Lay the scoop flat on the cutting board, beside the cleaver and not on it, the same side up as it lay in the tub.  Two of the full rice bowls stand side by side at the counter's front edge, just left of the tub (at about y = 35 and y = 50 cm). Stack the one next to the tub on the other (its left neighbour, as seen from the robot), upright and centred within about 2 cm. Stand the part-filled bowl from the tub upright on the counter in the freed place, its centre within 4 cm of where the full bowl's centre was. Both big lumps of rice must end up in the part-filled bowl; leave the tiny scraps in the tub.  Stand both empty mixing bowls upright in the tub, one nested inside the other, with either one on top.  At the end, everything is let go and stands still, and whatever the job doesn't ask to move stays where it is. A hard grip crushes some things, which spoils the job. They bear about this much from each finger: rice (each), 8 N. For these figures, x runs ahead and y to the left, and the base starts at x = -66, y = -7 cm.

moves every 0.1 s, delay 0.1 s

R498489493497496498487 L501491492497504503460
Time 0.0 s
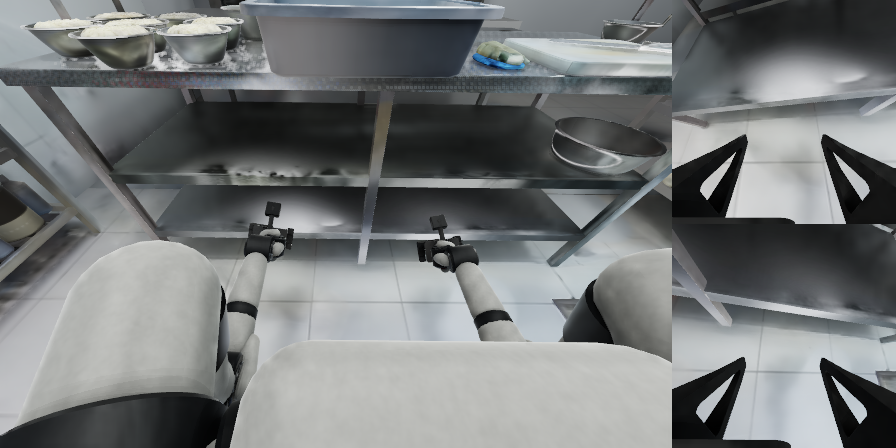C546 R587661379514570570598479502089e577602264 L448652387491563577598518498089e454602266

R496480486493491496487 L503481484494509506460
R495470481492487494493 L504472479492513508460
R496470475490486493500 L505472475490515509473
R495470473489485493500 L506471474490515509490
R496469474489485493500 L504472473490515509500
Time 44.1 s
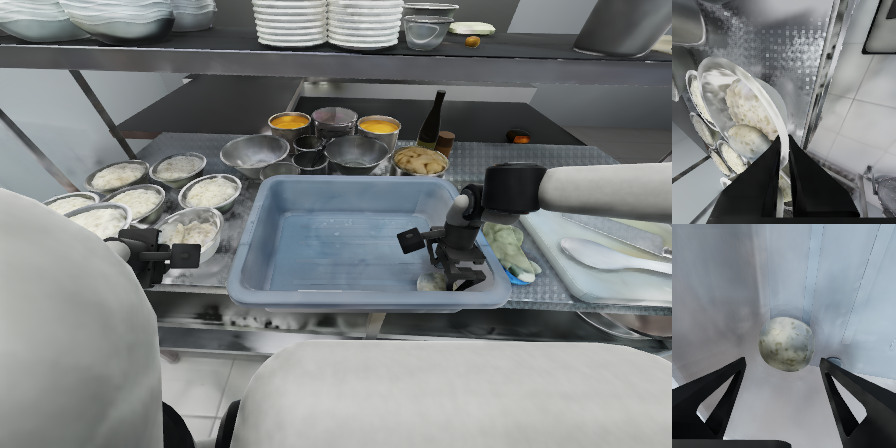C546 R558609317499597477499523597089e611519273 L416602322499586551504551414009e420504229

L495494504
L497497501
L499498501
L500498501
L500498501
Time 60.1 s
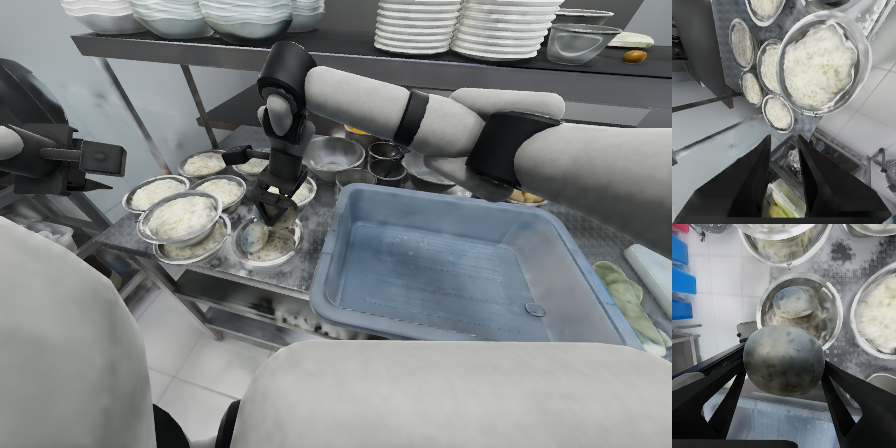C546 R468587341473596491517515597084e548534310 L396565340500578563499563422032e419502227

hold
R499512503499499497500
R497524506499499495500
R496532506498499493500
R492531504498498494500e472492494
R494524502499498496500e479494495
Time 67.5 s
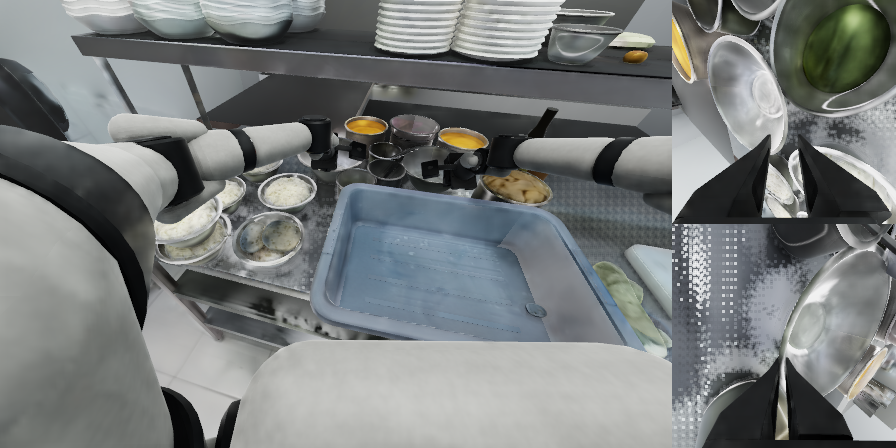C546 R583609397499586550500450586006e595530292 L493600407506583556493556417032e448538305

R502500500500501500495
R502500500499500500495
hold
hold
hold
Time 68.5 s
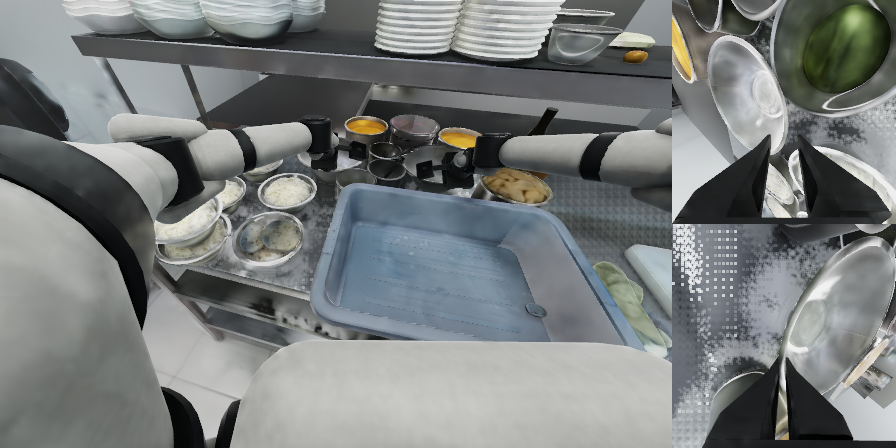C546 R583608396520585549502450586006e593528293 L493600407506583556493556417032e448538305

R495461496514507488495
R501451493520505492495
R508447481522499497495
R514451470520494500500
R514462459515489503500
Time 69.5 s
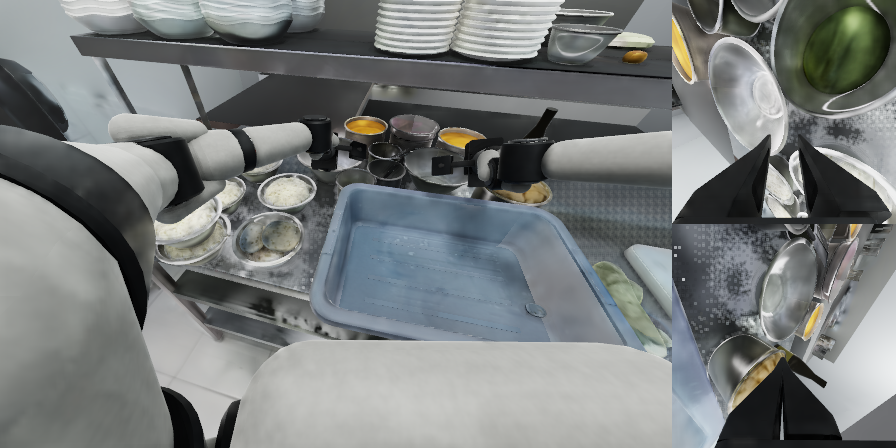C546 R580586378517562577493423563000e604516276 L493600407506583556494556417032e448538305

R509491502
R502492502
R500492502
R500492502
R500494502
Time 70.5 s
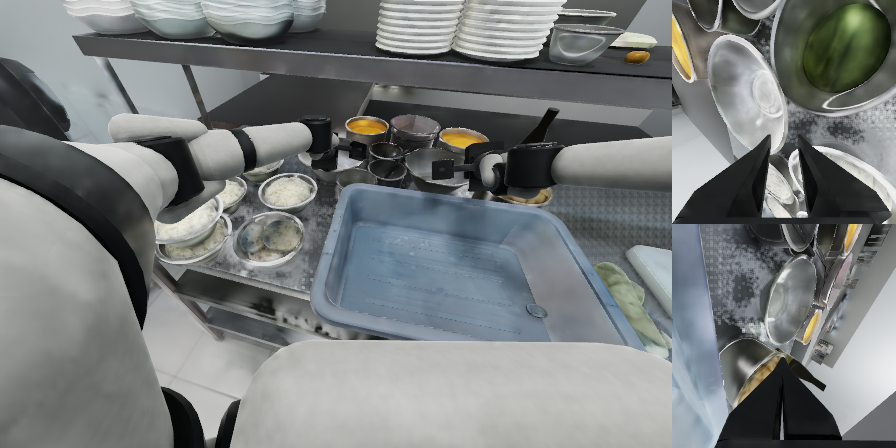C546 R584584379519560578493422562000e605515273 L493600407506583556493556417032e448538305

hold
R504505501496497505532
R507511502492495510532
R513515503489496512524
R513519503489496512505
R507525508489497508500
R506529514489500503500
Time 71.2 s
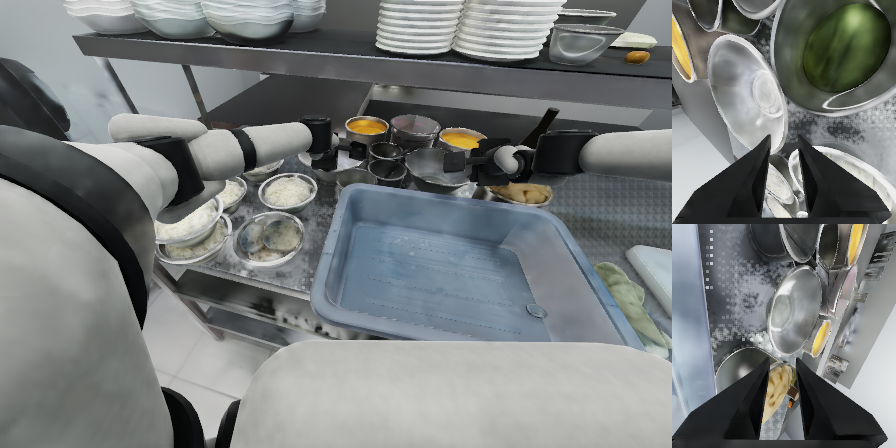C546 R588588382502571571501429571031e606517273 L493600407506583556493556417032e448538305

R500529518488500501500
R489527518487497501500
R492523516488498501500
R495521514488499500500
R495516506492499500500
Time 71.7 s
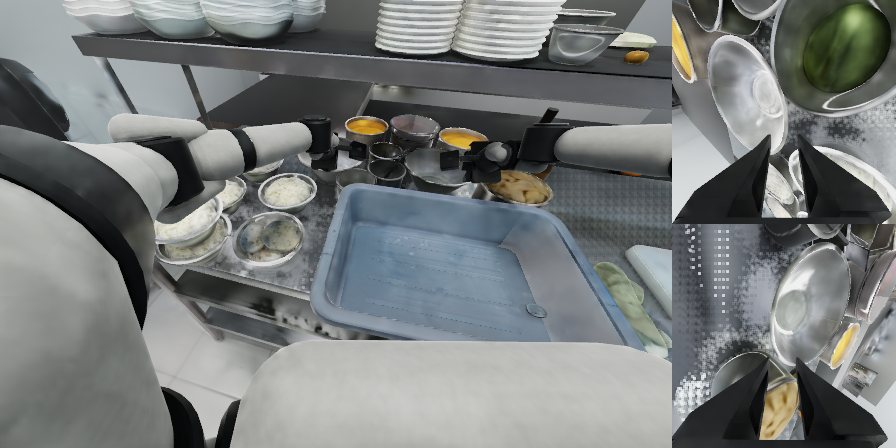C546 R590597392503583556502444583031e602522282 L493600407506583556493556417032e448538305

R493509501496498501500
R495506498
R498505498
R500505498
R500505498
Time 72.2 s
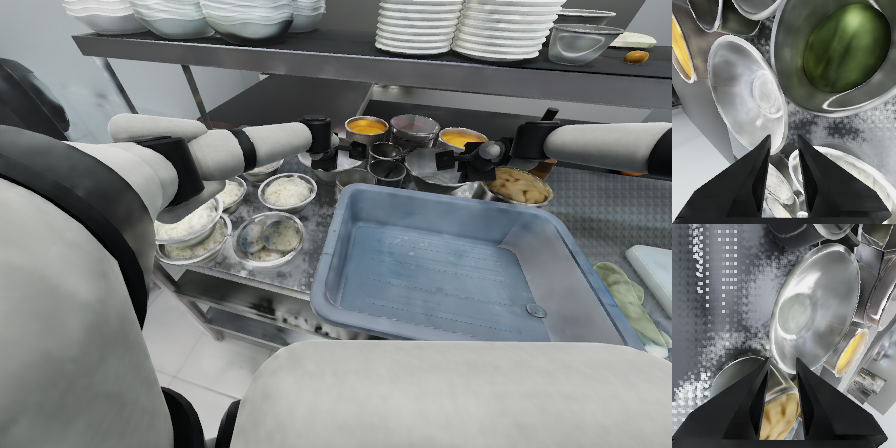C546 R588599392502584554501446584031e601523285 L493600407506583556493556417032e448538305

R500504498
R499502499
hold
hold
R493507500499499500500
R487513501498499501500
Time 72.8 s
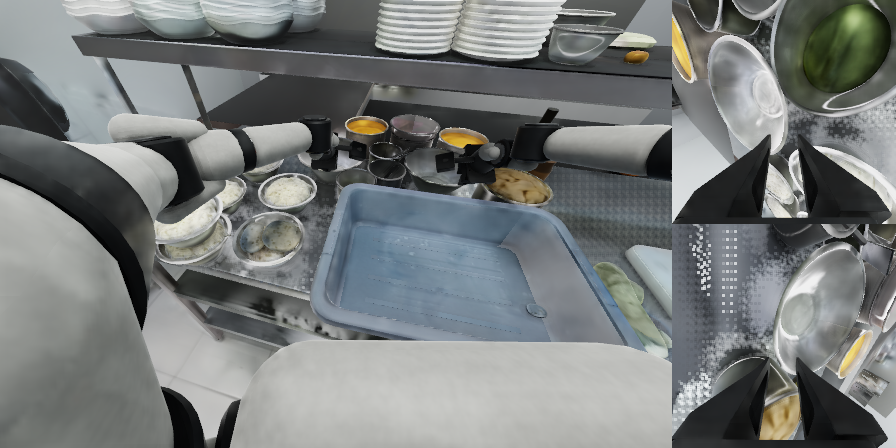C546 R588600392501585553501447585031e600525286 L493600407506583556493556417032e448538305

R488518504496499501500
R495518507494500500500
R500515508495500500500
R498515506496500500500
R497510502
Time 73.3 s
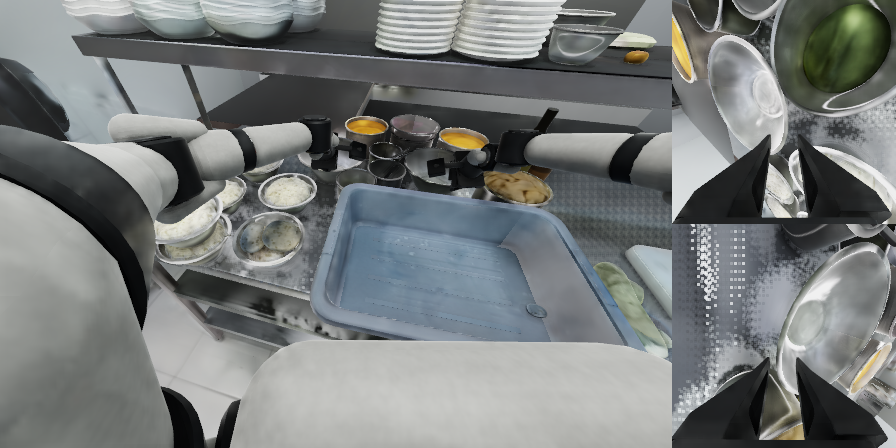C546 R586609395501589546501454589031e597529290 L493600407506583556493556417032e448538305

R497505500
R499499501500500501469
R500498501501500500469
R500499500500500500483
R499501499500500500494
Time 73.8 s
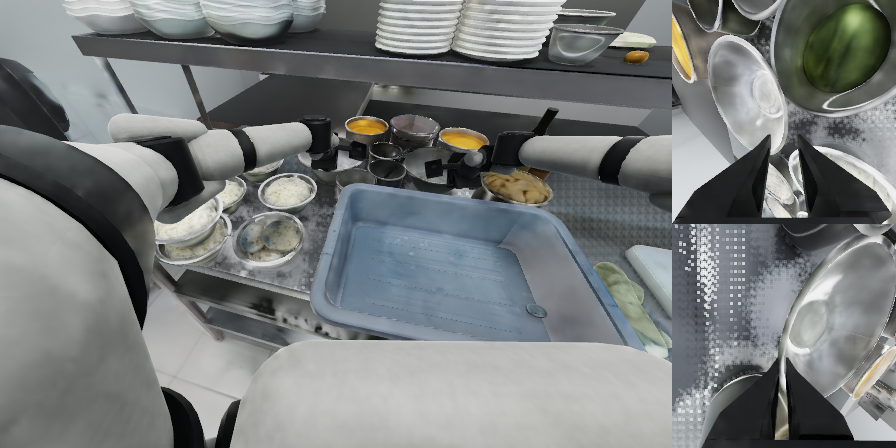C546 R585609396500589546501454589006e596530291 L493600407506583556493556417032e448538305

R499502498499500500494
R499502498499500500494
R499501498
R499501498
R500501499
hold
R494493500502505497494
R489484501504510494494
R485476505507512493494
R487470508510513493494
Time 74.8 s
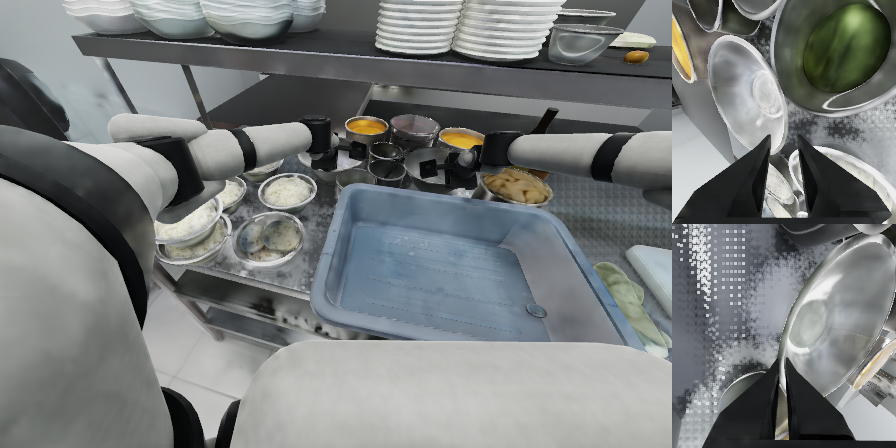C546 R583608394512588546508453588006e595529292 L493600407506583556493556417032e448538305

R493464509515511493494
R497459509519509493495
R506458501522503495495
R512459493523498496495
R521459480521493497495
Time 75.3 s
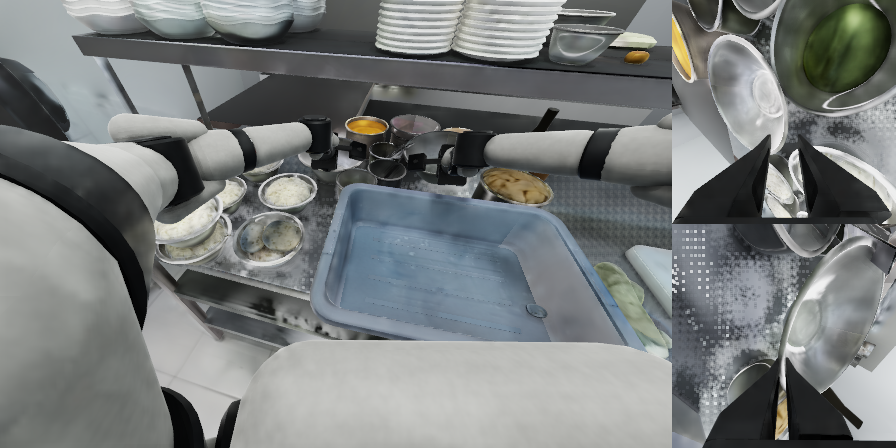C546 R578596392523572566510431572006e597525287 L493600407506583556493556417032e448538305

R522459472518489498495
R516458465514485501495
R512454465513483501495e525472438
R509453465511481501495e518472436
R509461462507481501495
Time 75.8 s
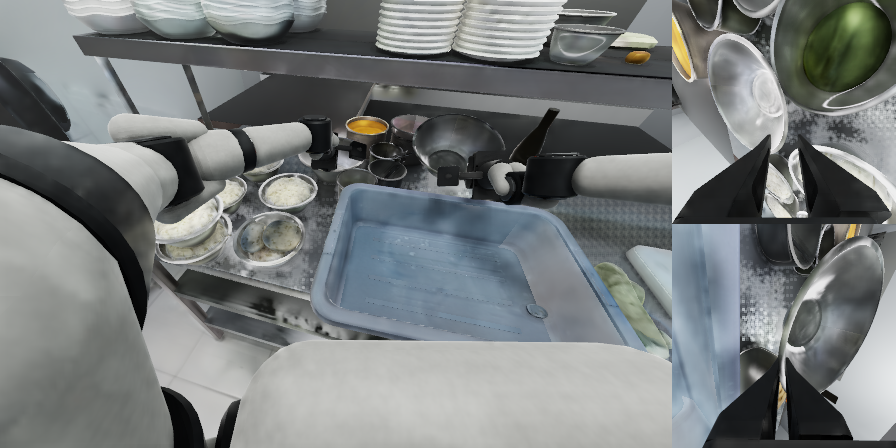C546 R582584372500560580494420560006e609515263 L493600407506583556493556417032e448538305

R508467459503481500495
R504469459501481499495
R502468460501481499495
R501472459500482499495
R502478459498483498495
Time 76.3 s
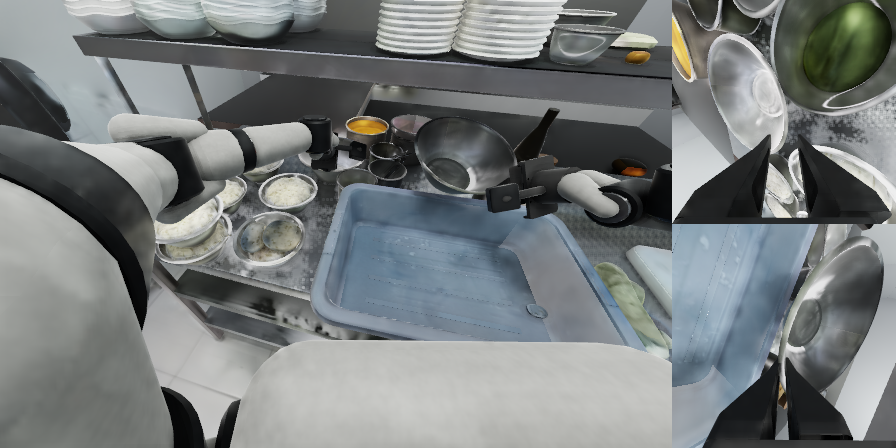C546 R582578347472565570473424559006e610507237 L493600407506583556493556417032e448538305

R500481459497482497495
R499486460496484496495
R501491461495486494495
R500495460494486494495
R495496460494485495495
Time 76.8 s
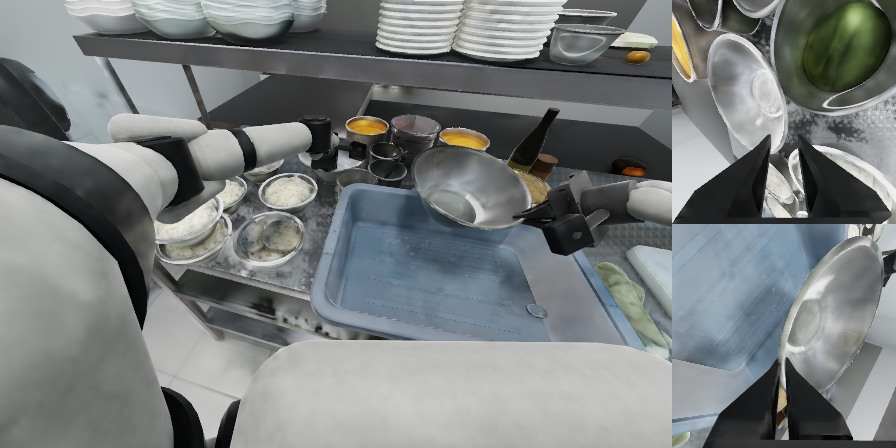C546 R581578323459577549450436559006e607505223 L493600407506583556493556417032e448538305

R496501465495486495495
R497506470496488495495
R498519483499493497495
R497530494502498500495
R498528503503500502495
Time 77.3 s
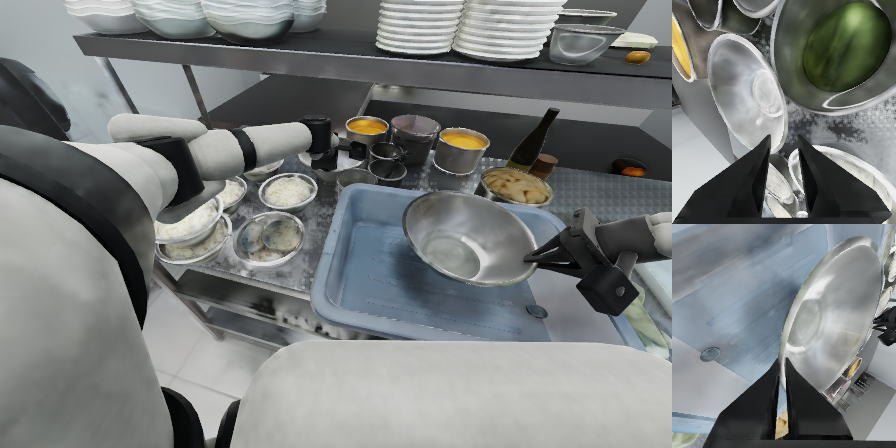C546 R581588309459584535437446555006e605505220 L493600407506583556493556417032e448538305

R498522505
R501507508503500501495
R502497507503501500495
R501493507504500500495
R501493507504500500495
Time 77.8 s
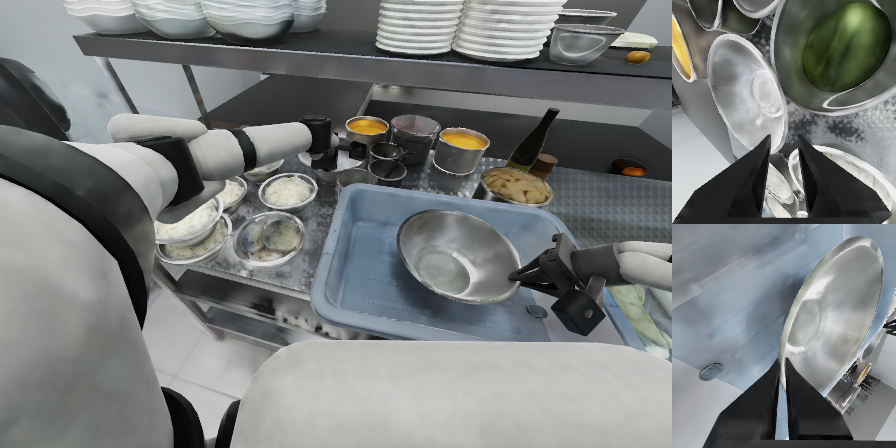C546 R580597308458584533437446556006e607506224 L493600407506583556493556417032e448538305

R500492507503500501495
R500491507503501502495
R500493505
R500494505
R500496503
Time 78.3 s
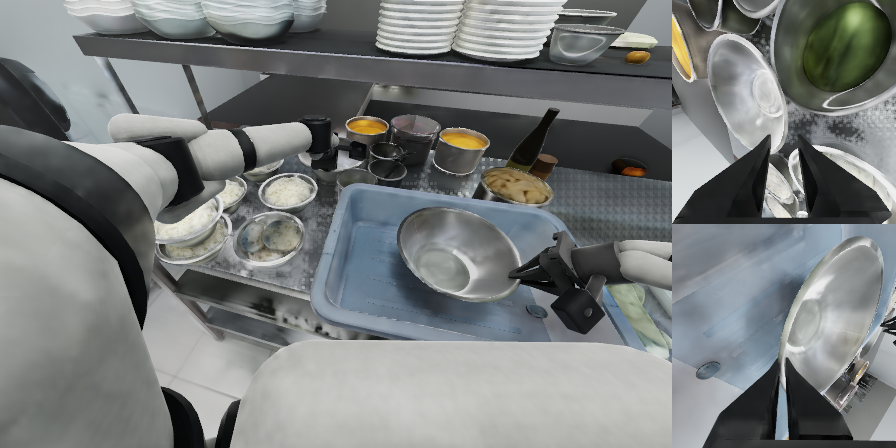C546 R580596309457583535437445555006e607506224 L493600407506583556493556417032e448538305

R500497502
R500498501
R500498501
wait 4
R500507500 L500506506
R501514500 L500511511
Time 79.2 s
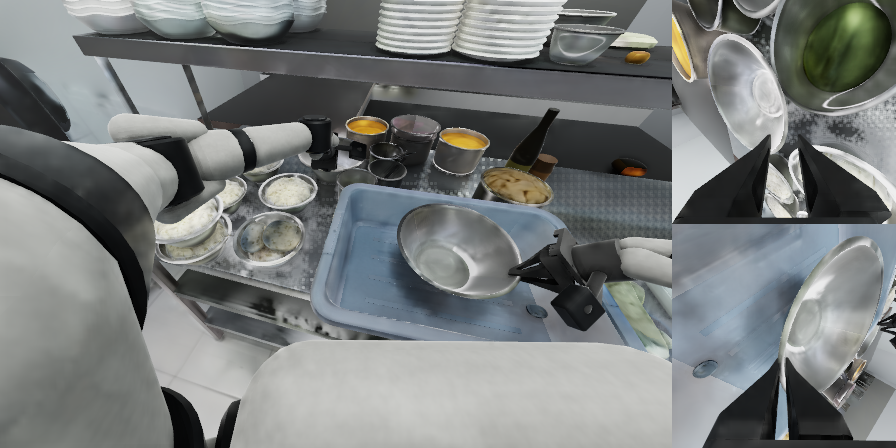C546 R580595310457582537438443554006e607506225 L493600408506583556493556418032e449539306

R501520499 L501516512
R500523495 L504516511500501501500
R500521496499499499495 L505515509
R501521497 L505515507
R501515497 L504509504
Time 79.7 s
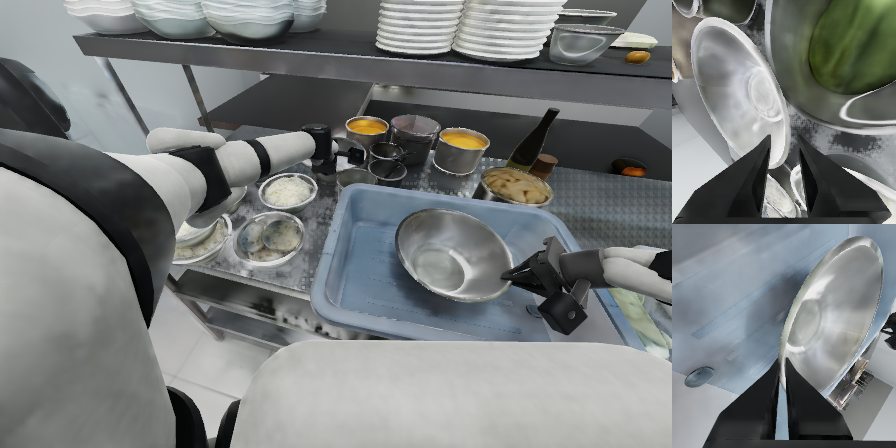C546 R580602311457582538437443553006e609507229 L493608413505583555492555417032e454543307

R500508496 L502502502
R500504496499500500525 L501498502501500499468
R501503497499500500525 L501497502502500500468
R501504497499500499519 L501497502502500500483
R501504496 L500499501500500500495
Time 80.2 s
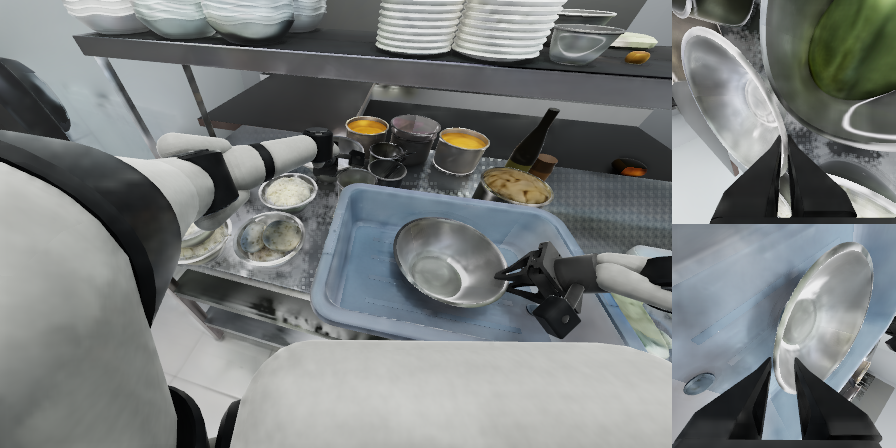C546 R580604311457582537438443554029e609507231 L493609413505583555493555417006e456544308

R501503497 L500499501500500500495
R501502498 L500499500500500500495
R500502498
R500502498
hold
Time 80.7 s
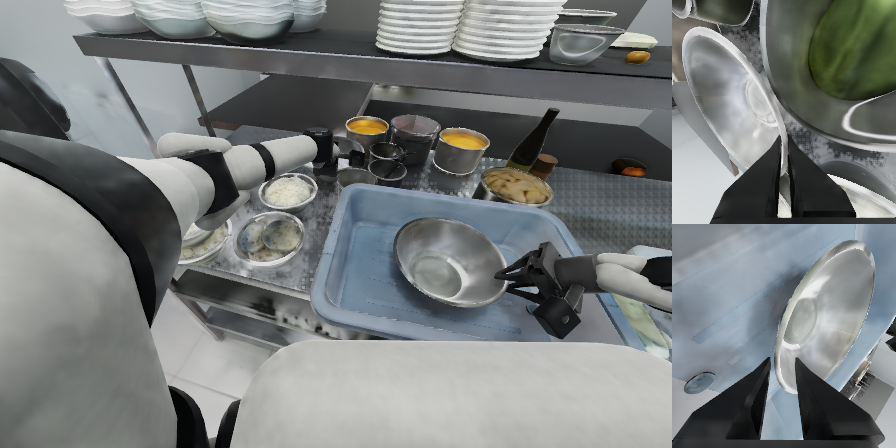C546 R580604310457582537437443554029e609507229 L493609413505583555493555417006e456544308

R506490495
R511480490
R516471489500501500500 L500493499498499492495
R517467491501502500500 L500487499495498483495
R522464487499509499500 L497482498494496479495
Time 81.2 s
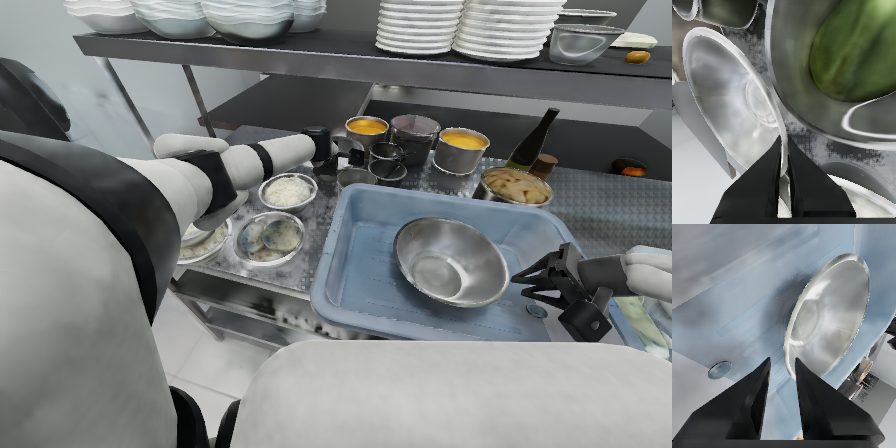C546 R586597305458584535437445555029e605505221 L494607413514584553500554416006e453544307

R528462483497515498500 L496480497495496480495
R533461481498517498500 L497476493497495480495
R535464479498517498500 L496473490499493480495
R538470478497517498540 L490466481502491488495
R539474478497517498540e478489481 L483461473505489496495
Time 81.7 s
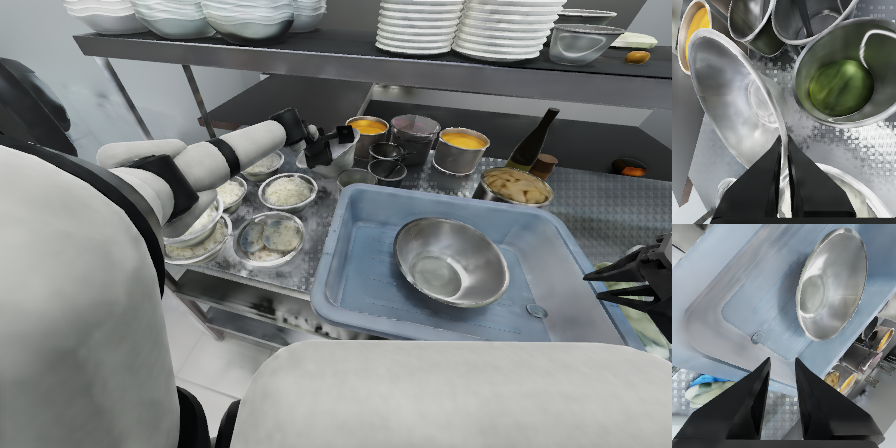C546 R603581295473588539453453575044e596503205 L492596408535579551526544414006e441542302

R543481476496518498526e481487488 L485458464506495506495
R546489472495518498507 L489458460507501513495
R546491473495517498500 L494460460508508515495
R545488477496517498500 L499464461508513514495
R534490483497513499500 L499469463507516513495
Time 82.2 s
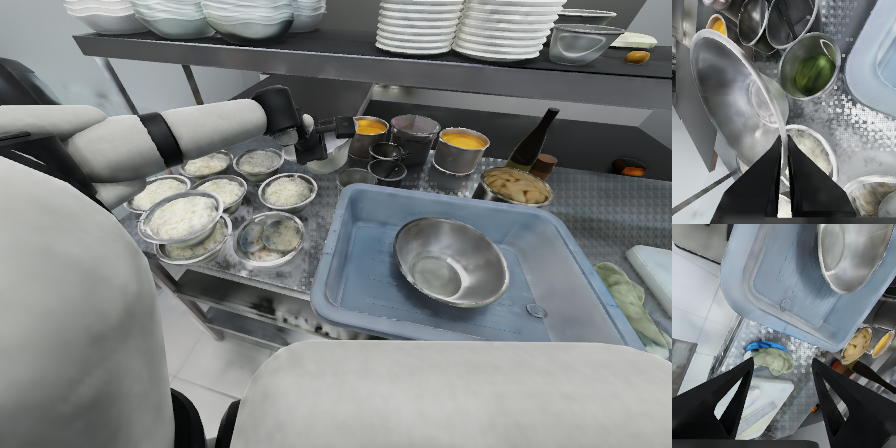C546 R625574283489592538476461589069e589499199 L489581386524579557512556418006e427530290

R525493486498509499500 L501471464507517512495
R513495494500505500500 L503476464506518510495e483479469
R505496499 L504481463506519509495e484482468
R501497501 L504487462505520508495
R501497501 L503490462504520508495
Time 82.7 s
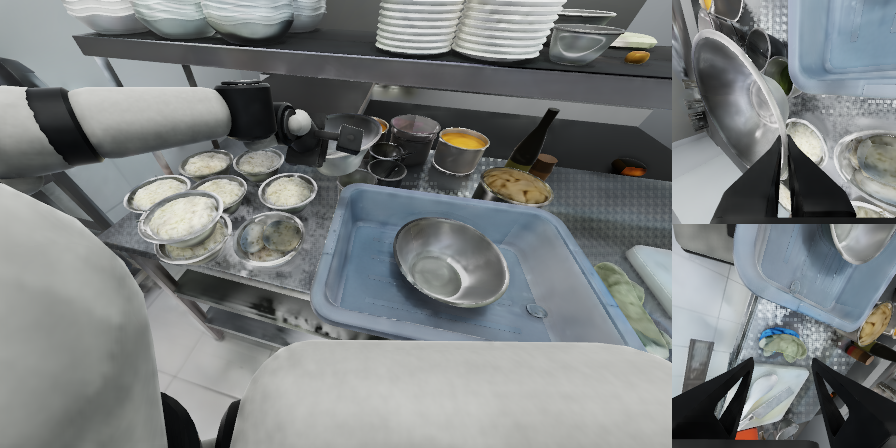C546 R631573280493593537483463591069e588498200 L492572367531577556474563427006e419519276

R501497501 L504493466502517507495
R501497501 L503493471502515506495
R501498501 L501494485502509504495
R501498500 L499496496501502502495
L499496501
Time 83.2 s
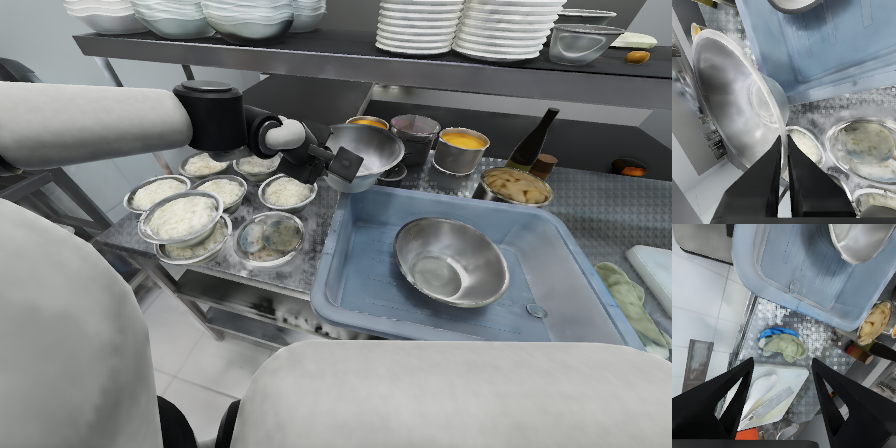C546 R632573280492593537484462591069e588498200 L494571355536579549455561435006e416513266

L500496501
L500497500
L500497500
L501497500
L501498500
hold
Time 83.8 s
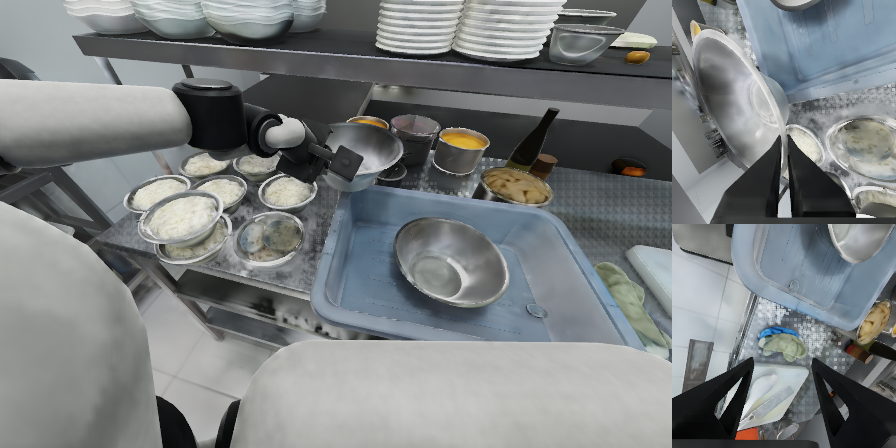C546 R632573280493592537484462591069e588498200 L494570355535579550455561435006e416513266

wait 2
L510499492500505500495
L520499483500510500495
L532500472500515500495
L537501467499517501495
L539501465499519501495
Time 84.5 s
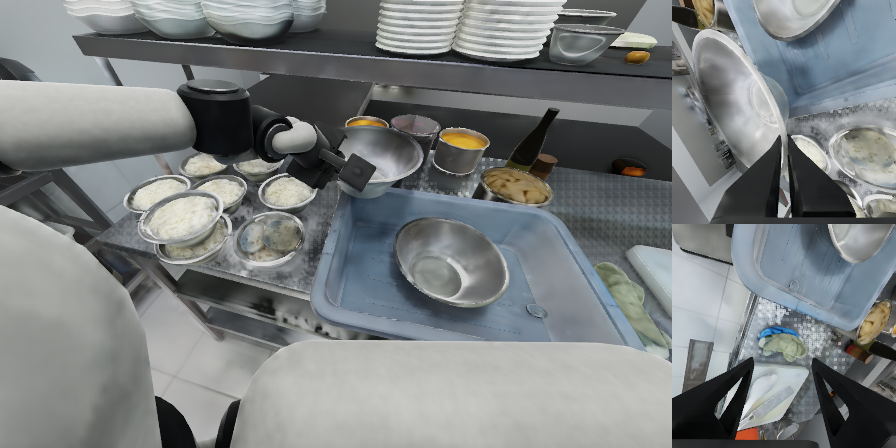C546 R632573280493592537484462591069e588498200 L504570346543579544444561444006e417513267

L540501465499519500495e509492508
L540500466499519500495e511491510
L541497468500519500495
L540497470500518500495
L538502467499518501495
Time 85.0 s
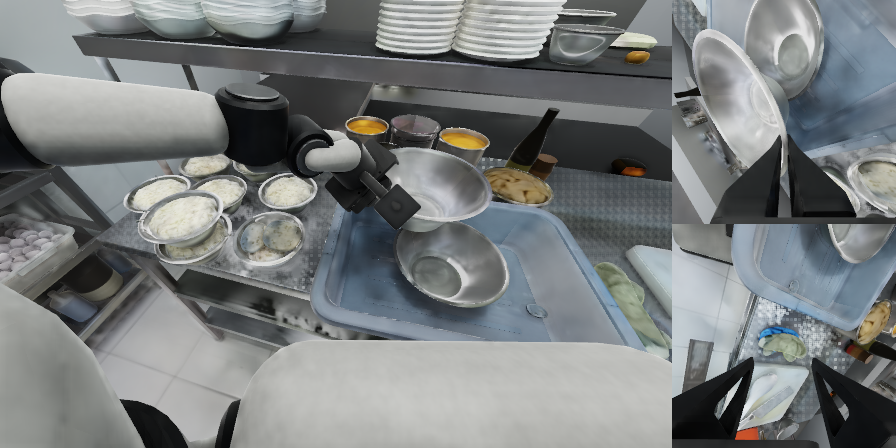C546 R632573280493592537484462591069e588498200 L523570329553580527428560465006e421512272

L533511469499517500495e514499520
L527520475499514500495e515501520
L515532489499507500495
L508536498
L502538500
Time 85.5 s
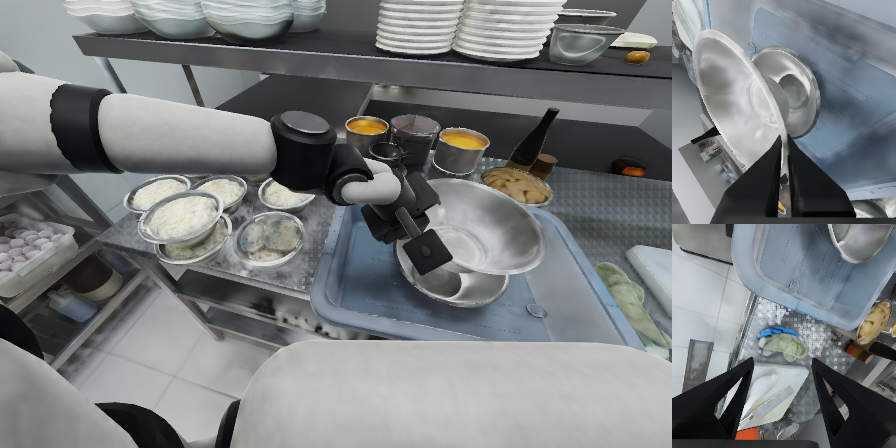C546 R632573280493592537484462591069e588498200 L535582318556581516421558480006e426514281

L502534499
L503522501e507505509
L502516500e507500506
L501512501
L502512502
